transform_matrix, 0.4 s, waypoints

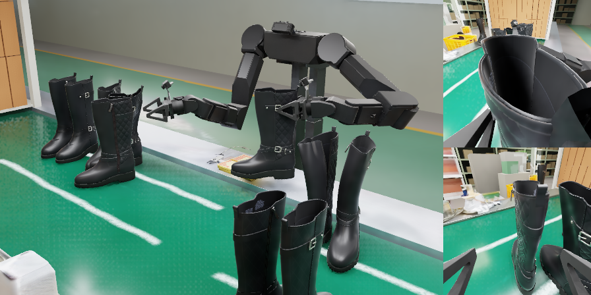R 741 -232 249, 84 -52 -13, -53 -85 -2, 100. L 512 229 303, 32 -93 -15, -94 -33 0, 53. Base. Camera 1895 1202 769, -69 -63 -34, -67 74 0
right matrix: 0.097 -0.530 0.843 0.741 -0.085 -0.848 -0.523 -0.232 0.992 -0.021 -0.127 0.249; gripper: 0.100
left matrix: 0.050 -0.945 0.325 0.512 -0.137 -0.328 -0.935 0.229 0.989 0.002 -0.146 0.303; gripper: 0.053
base: 0.000 0.000 0.000

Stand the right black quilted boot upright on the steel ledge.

right matrix: 0.097 -0.545 0.833 0.801 -0.075 -0.839 -0.540 -0.272 0.992 -0.010 -0.122 0.247; gripper: 0.099
left matrix: 0.050 -0.944 0.325 0.512 -0.137 -0.329 -0.934 0.229 0.989 0.002 -0.146 0.302; gripper: 0.012
